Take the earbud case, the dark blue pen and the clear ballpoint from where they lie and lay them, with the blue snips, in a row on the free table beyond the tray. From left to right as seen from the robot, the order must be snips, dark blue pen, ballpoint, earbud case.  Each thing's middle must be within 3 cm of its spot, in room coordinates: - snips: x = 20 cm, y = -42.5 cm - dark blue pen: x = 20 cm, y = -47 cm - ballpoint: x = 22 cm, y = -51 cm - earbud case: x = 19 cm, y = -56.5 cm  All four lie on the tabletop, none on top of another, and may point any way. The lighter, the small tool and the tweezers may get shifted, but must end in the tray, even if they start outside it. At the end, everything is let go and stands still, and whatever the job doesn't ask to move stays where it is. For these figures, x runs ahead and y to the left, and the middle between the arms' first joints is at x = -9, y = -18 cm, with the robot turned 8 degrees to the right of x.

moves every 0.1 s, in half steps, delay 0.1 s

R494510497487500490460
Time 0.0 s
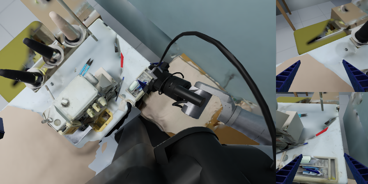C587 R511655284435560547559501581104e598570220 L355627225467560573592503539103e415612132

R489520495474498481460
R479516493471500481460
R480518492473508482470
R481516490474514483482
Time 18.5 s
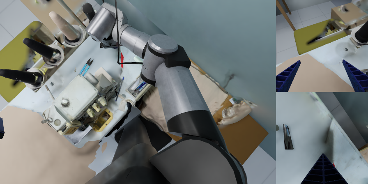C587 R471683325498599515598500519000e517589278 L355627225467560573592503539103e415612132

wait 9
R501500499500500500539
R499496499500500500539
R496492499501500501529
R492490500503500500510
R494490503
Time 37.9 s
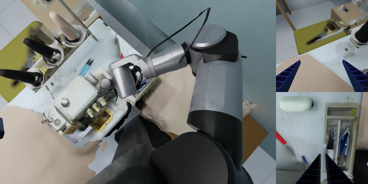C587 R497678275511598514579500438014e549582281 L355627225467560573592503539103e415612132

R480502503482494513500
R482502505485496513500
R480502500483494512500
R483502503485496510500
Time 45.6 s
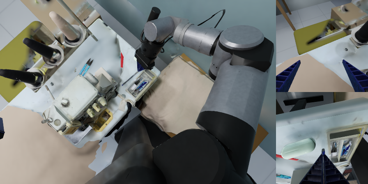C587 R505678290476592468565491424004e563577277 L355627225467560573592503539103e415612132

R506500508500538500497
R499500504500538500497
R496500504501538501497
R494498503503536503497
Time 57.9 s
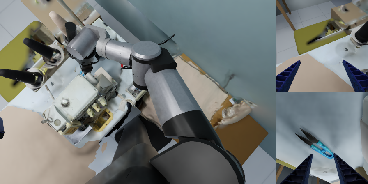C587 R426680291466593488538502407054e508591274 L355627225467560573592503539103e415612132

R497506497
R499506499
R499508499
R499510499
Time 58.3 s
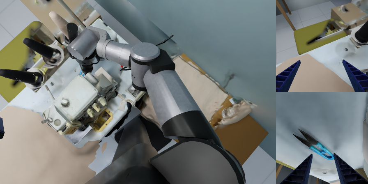C587 R425681290465593488539503408054e508592273 L355627225467560573592503539103e415612132

R497510500
R497506500
hold
hold
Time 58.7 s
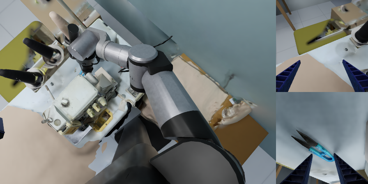C587 R425683290465593488539502408054e506592272 L355627225467560573592503539103e415612132

hold
R500500500
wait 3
R500500500500500500460
R500500500500500500460
R500500500500500500460
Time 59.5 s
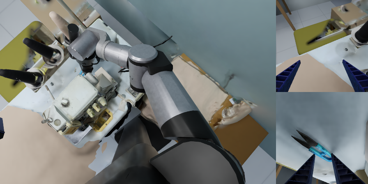C587 R425683290465593488539502408037e506592272 L355627225467560573592503539103e415612132

R500500500500500500467
R500500500500500500468
R500500500500500500468
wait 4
R507488504496508499490
R513476507491514494490
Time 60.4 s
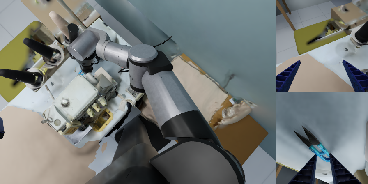C587 R425682290465593487538502408033e506592272 L355627225467560573592503539103e415612132

R517476514487522493490
R514478517483530495490
R519482518482532496490
R520484520480530497490
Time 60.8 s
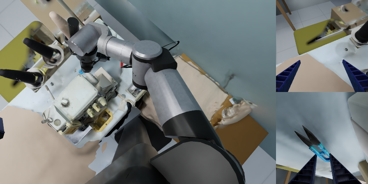C587 R428678292467593484521490403033e509590274 L355627225467560573592503539103e415612132

R514490511487518499490
R516490513489516500490
R519486512483520500490
R523484517483522500490
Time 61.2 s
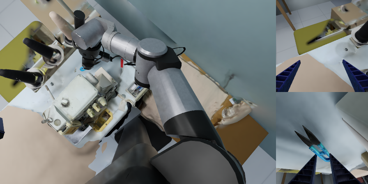C587 R432676294465591478507479402032e512590276 L355627225467560573592503539103e415612132

R537472522482520502490
R554460525479518505490
R557450525487496507490
R554448516497474506490
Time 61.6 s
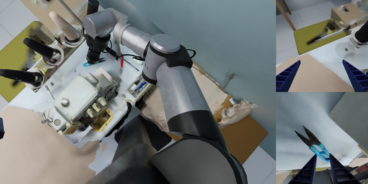C587 R440670298461587471497467406032e519589278 L355627225467560573592503539103e415612132

R540454511504466507490
R533462509509466506490
R530470504509466506490
R525470502510466507490
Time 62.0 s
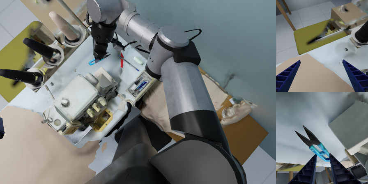C587 R449662299466587464521470407032e521585281 L355627225467560573592503539103e415612132

R524474501510466507490
R523474500510464507490
R521476498509464508490
R523478500509464508490
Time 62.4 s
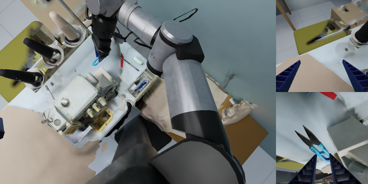C587 R454657299471588462547478414032e522582283 L355627225467560573592503539103e415612132

R523482500509466508490
R521482498509466508490
R521484495507464510490
R518484495507464510490
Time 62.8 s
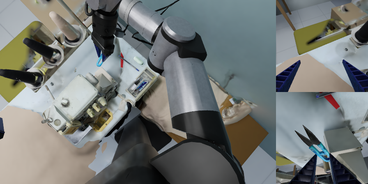C587 R458654298476588460569487429032e523580284 L355627225467560573592503539103e415612132

R521488495504466510490
R521490495504466510490
R521492495504466510490
R520494494504464513490
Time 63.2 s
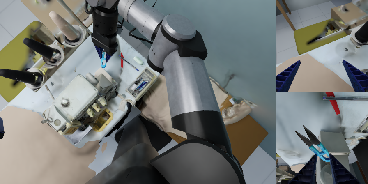C587 R462652296480588458586495449032e522578284 L355627225467560573592503539103e415612132

R523496494503466511490
R524498493502466510490
R524504490503466511490
R522508488503466511490
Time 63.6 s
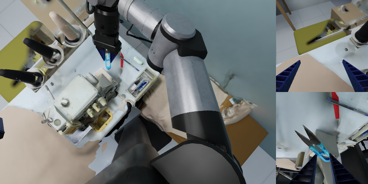C587 R467652294483588455596504473032e522578285 L355627225467560573592503539103e415612132

R524514487502466510490e500494503
R522514488502470507490e497494503
R521514495501478504490
R515514493500482506490
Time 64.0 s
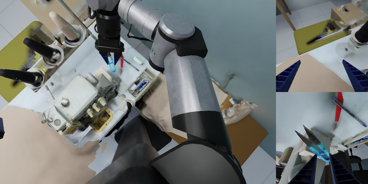C587 R471655292488587453599512496032e522578285 L355627225467560573592503539103e415612132

R517520488500482506490
R518522487501478504490
R513518490501482504490
R508518489500486503490
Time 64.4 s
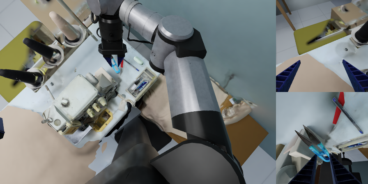C587 R474658290491587452598515510032e522579284 L355627225467560573592503539103e415612132

R513522490500486503490
R513524487501486504490e506500500
R514524488501486504490e509498503
R517524491501484504490
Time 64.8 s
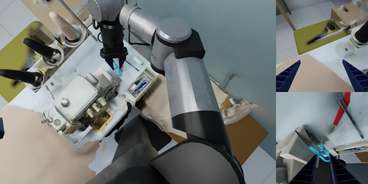C587 R476663287494587451596518520032e523581283 L355627225467560573592503539103e415612132

R513522493501488504490
R513526490501490501490
R511526489501490501490
R507524490500492503490
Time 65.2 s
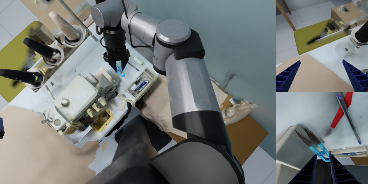C587 R479668286496588452594520529032e523582283 L355627225467560573592503539103e415612132

R508524491500492503490
R508522491501492501490
R508520491501494501490
R504516493500494503490
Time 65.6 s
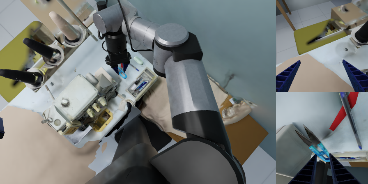C587 R481672284498588453592521534032e524584282 L355627225467560573592503539103e415612132

R504512496
R503512497501498501490
R504514499
R504512496500496500490
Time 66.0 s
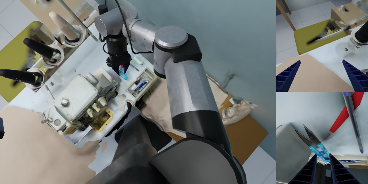C587 R481675283498588453590522537032e524585281 L355627225467560573592503539103e415612132

R503512497
R503510497
R503508500501498501490
R501510499
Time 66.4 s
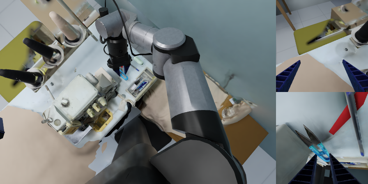C587 R482677282498588453590522538032e523586281 L355627225467560573592503539103e415612132

R501510499
R501510499
R504510499
R503510497501498501490
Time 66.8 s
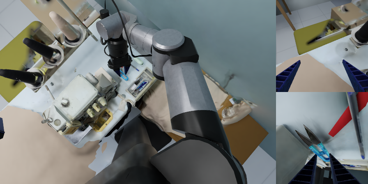C587 R482679282498588453589522539032e523587280 L355627225467560573592503539103e415612132

R503510497
R503508497
R503508500
R501506499500498500490
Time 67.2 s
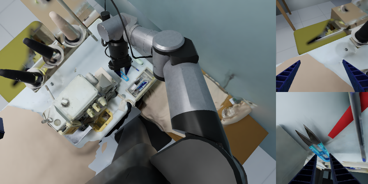C587 R483681282498589454589523540032e523588280 L355627225467560573592503539103e415612132

hold
hold
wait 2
R500500503500500500514
R501500501500500500513
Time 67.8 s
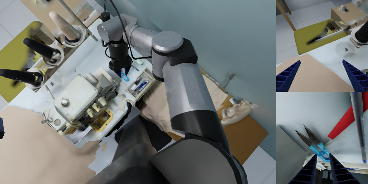C587 R483682282499589454588523541032e523588280 L355627225467560573592503539103e415612132

R500500500500500500511
hold
hold
hold
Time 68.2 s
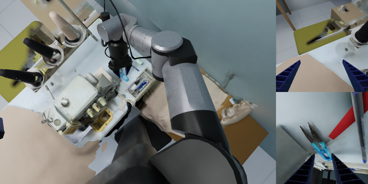C587 R483681282498589454588523541043e523588280 L355627225467560573592503539103e415612132

hold
R504484504501502499500
R507468507503506500500
R513472501507516501500
R518486493510526501500
R515494490504518501500
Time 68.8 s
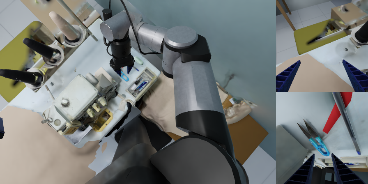C587 R485678283495591458592520533043e532585282 L355627225467560573592503539103e415612132

R513496490504518501500
R514498491508528500500
R520500491508520500500
R517498488508520500500
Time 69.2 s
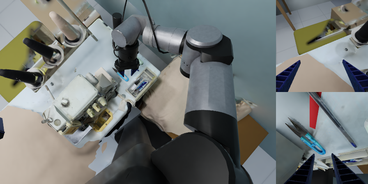C587 R490678281490593464597518518043e545583281 L355627225467560573592503539103e415612132

R518498490510528498500
R517498491507520498500
R514498488506520497500
R517498491508528497500
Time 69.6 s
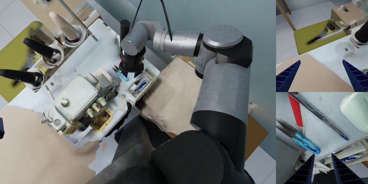C587 R494678280486595472599515502043e555580280 L355627225467560573592503539103e415612132

R517498491506520497500
R517496488504520496500
R520496491508530494500
R518496490507520496500
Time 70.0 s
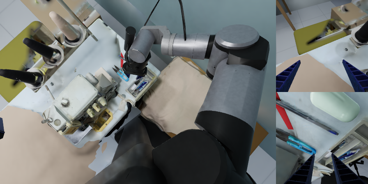C587 R498679279485597480598512483043e561577278 L355627225467560573592503539103e415612132

R515496487504520496500
R520496491506528491500
R518496490504520493500
R514496488504518496500
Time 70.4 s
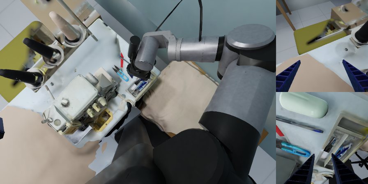C587 R502678277487598487594508466043e566574277 L355627225467560573592503539103e415612132

R518496493504524493500
R517496491503520494500
R515498493503518494500
R514498494503520494500
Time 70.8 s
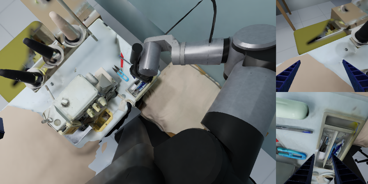C587 R506678276490599491588505452043e569573276 L355627225467560573592503539103e415612132

R514496494503520494500
R510496496503516494500
R510498496501514496500
R507498496503514497500
